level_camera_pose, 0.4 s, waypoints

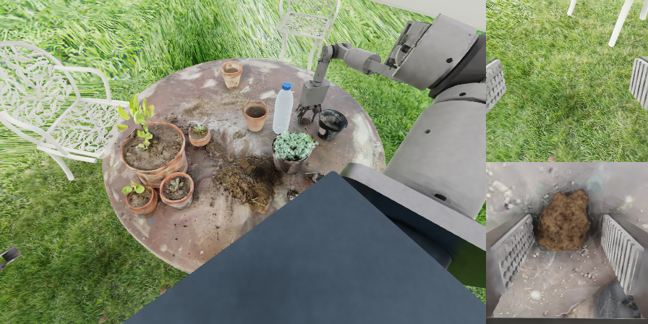R 300 760 771, 1 100 0, 97 -1 25, 49. L -719 736 161, -45 68 58, 80 1 60, 81. Base. Head -36 54. Camera 777, 1 82 57, 100 -1 0
R575690443501600500597499525049 L320684290455568558580501560081 B500500500 E500500

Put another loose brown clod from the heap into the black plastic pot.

R575690443501600500597500525043
